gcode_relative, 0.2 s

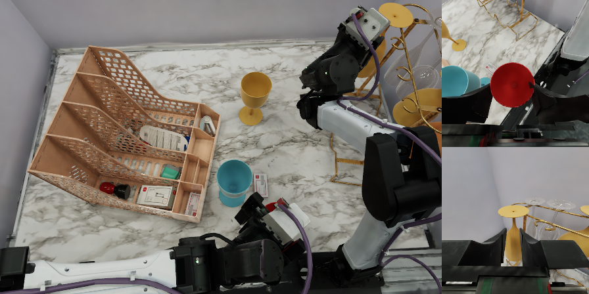R 490 -376 311, 54 -81 25, -82 -56 -5, 29. L 104 -128 168, 53 -70 -48, -79 -61 2, 82. Camera 17 -9 797, 40 -1 -92, -5 -100 -1

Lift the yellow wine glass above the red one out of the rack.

T1 G91 G1 X0.0 Y0.0 Z0.0 A0.0 B0.0 C0.0 S29.3
T2 G91 G1 X-0.3 Y0.3 Z-1.1 A0.0 B0.0 C0.0 S41.0
